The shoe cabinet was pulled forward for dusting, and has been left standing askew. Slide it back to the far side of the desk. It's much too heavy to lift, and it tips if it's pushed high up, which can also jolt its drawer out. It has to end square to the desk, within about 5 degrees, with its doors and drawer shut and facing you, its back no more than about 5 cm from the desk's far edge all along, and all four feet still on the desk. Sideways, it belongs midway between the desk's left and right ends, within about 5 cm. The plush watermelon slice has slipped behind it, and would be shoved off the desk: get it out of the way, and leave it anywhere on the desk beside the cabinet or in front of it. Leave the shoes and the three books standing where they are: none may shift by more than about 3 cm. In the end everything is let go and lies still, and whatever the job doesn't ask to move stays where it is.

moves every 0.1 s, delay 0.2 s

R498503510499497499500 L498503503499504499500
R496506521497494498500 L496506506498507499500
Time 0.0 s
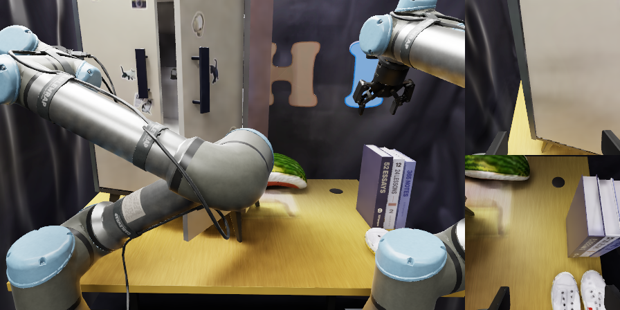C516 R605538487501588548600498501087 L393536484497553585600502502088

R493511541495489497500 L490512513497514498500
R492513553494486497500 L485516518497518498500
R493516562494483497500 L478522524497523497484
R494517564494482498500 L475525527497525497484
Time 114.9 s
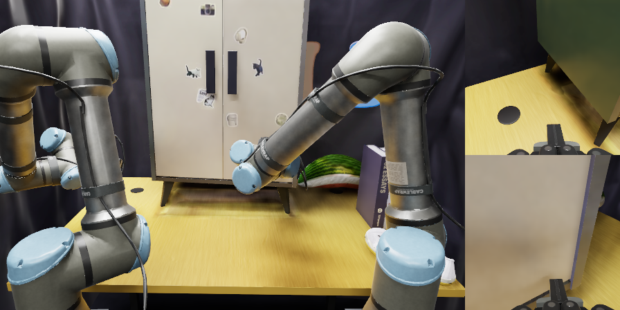C516 R548602535551547572582500442000 L397598549539550577589500455001

R511493507
R511492507500498500500
R516489510500497500500
R500500500500500500500
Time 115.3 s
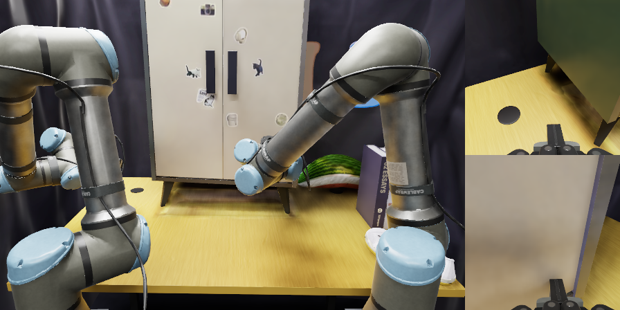C516 R550601537550547573583500444000 L397598549539550577589500455001

R500500500
R490505495
R499501501
R497503498
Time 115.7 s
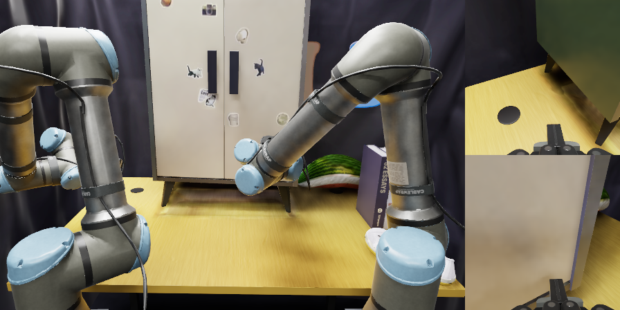C516 R550601537550547573583500444000 L397598549539550577589500455001

hold
hold
R501504503
R503507506500499500500
R506503508
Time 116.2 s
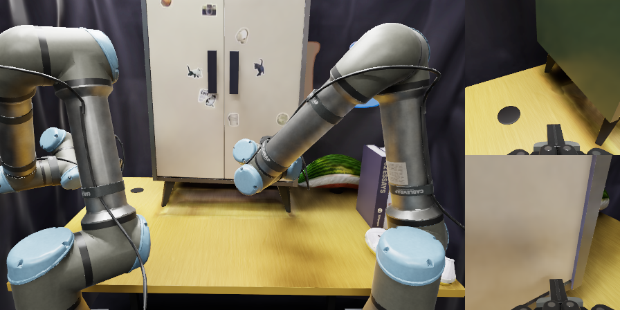C516 R549601537550547573583500444000 L397598549539550577589500455001

R509497507500498500500
R510493506
R511492507500498500500
R515489510500497500500
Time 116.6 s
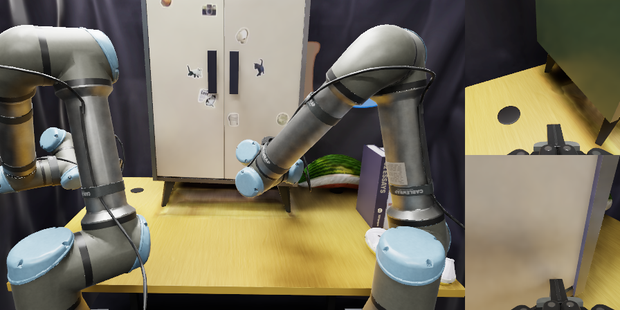C516 R552601540548547574584500445000 L397598549539550577589500455001

R522483515500496500500
R500500500500500500500
R500500500
R485509489
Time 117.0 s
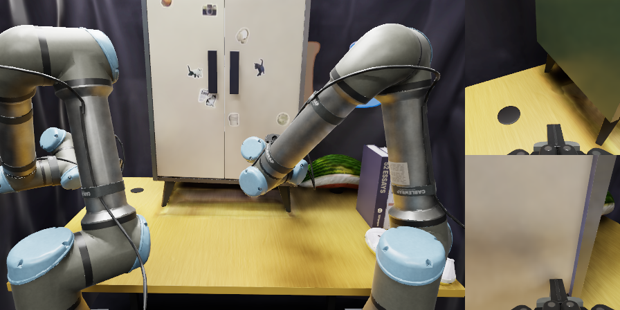C516 R554599541546547575585500448000 L397598549539550577589500455001

R489506493
R497502498
hold
hold
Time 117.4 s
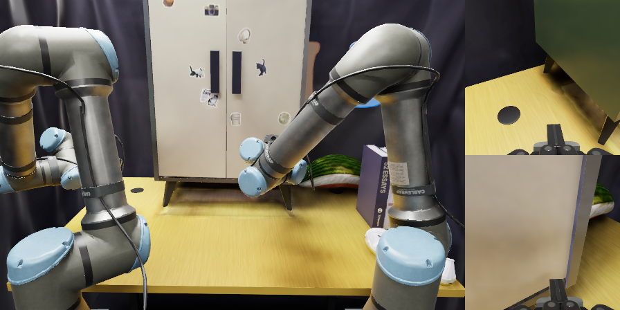C516 R552601539547547575585500447000 L397598549539550577589500455001

hold
R500505507
R500509513500499500500
R503505515
R507498510500498500500
R510492508
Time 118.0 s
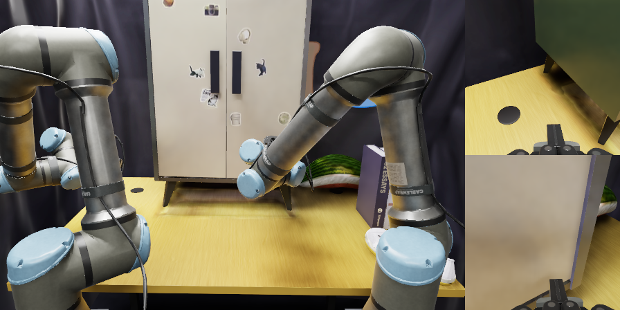C516 R552602542547547575585500447000 L397598549539550577589500455001

R510492508500498500500
R515488511500497500500
R500500500500500500500
R500500500
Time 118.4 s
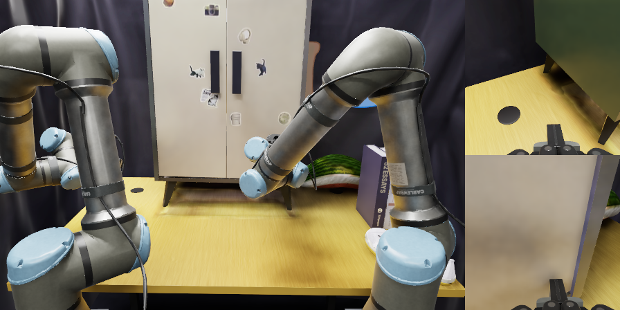C516 R555601544545547576586499449000 L397598549539550577589500455001

R487509490
R493504496
R497502498
hold
